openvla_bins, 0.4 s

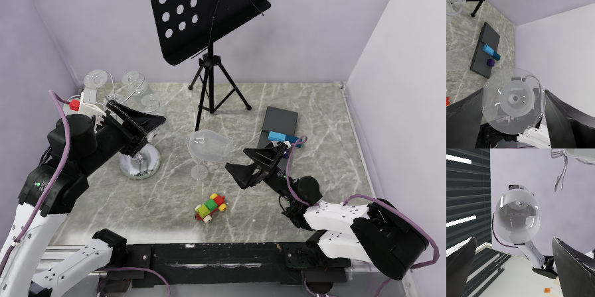R 43 24 759, -74 -67 -7, -47 43 77, 90. L -163 -52 675, 47 -59 65, 50 -43 -75, 69. Camera 966, 2 -52 -85

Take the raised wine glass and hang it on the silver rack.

108 118 129 144 172 103 254 100 137 122 129 76 148 152
